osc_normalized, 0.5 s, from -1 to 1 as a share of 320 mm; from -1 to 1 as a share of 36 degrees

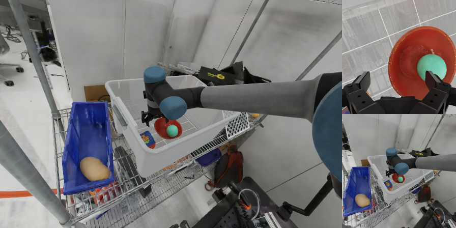R 748 52 96, 4 -29 -96, -29 -92 26, 85. Camera 370 371 571, 55 -56 -62, -53 -81 26

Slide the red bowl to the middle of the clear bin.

[0.000, 0.000, 0.000, 0.000, 0.000, 0.000, -0.99]
